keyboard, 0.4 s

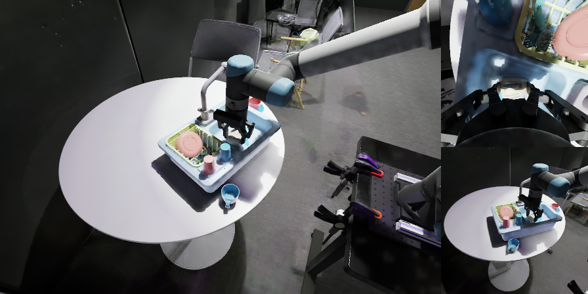R 52 584 575, 0 100 0, -89 0 46, 59. Camera 658, 0 74 67, 100 0 0

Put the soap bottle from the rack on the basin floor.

> z12
